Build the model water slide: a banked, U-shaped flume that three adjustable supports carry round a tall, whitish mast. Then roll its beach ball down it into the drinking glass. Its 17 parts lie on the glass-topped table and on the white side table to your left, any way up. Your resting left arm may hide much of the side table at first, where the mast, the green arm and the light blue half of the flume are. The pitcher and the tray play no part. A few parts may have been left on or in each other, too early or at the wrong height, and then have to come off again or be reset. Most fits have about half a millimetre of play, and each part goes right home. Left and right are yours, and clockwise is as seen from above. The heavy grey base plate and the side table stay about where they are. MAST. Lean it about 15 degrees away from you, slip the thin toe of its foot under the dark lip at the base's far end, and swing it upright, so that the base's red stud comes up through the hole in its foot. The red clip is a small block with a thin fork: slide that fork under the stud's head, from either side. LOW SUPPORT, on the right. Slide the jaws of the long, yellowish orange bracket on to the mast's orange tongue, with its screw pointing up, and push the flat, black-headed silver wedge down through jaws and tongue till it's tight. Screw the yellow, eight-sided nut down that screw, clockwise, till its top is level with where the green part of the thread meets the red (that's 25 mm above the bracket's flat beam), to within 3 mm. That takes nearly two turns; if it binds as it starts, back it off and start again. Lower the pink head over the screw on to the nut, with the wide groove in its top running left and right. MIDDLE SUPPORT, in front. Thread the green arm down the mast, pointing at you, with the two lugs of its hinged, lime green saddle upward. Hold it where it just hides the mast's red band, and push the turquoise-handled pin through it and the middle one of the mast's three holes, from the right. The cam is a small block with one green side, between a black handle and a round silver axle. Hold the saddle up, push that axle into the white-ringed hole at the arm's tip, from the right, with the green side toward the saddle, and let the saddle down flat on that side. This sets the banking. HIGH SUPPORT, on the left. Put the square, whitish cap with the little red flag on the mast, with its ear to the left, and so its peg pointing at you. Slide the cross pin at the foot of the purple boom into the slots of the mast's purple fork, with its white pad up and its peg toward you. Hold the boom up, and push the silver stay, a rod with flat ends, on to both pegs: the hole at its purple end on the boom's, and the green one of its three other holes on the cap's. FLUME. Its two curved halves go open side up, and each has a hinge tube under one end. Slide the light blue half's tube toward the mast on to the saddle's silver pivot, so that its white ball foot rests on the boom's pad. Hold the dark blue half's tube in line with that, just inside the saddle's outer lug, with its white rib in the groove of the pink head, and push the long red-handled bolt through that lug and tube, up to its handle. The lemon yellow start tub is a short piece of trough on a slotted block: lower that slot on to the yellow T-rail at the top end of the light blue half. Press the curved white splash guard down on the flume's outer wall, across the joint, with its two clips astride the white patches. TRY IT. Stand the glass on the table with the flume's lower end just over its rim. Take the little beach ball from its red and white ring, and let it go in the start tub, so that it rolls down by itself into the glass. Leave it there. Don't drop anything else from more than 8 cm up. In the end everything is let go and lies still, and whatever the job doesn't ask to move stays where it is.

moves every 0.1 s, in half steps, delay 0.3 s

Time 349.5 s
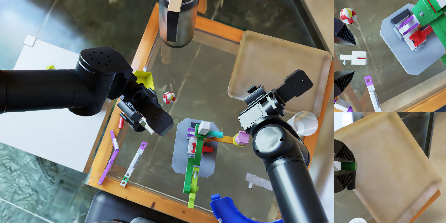C578 R567752313526588539559517421014e559651218 L485752295517597480427499432045e416635282

R499520437481532507490e494502501
R496514453487522505490e496502500
R496508471492512502490e497502499
R496502488496504502490e497500499
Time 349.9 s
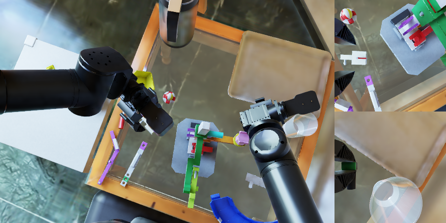C578 R570757298529594516528507404014e558652218 L485752295517597480427499432045e416635282

hold
hold
hold
hold
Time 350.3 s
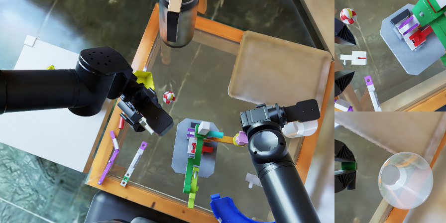C578 R569759293528596509520503402014e557652217 L485752295517597480427499432045e416635282

R498512501
R500522500
R503520501
R503516501
R499512503
